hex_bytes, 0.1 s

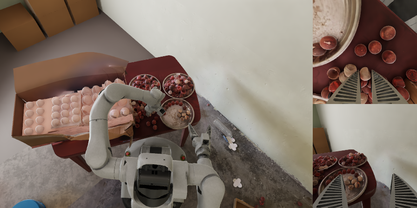R 300 1127 494, 9 35 93, 100 0 -9, 119. L -25 1298 660, -16 98 12, -63 -1 -78, 26. Camera 1328, 2 87 50, 100 -2 0

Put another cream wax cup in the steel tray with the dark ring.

80080080080080080001C7FE7E278A81A81F7B9D08
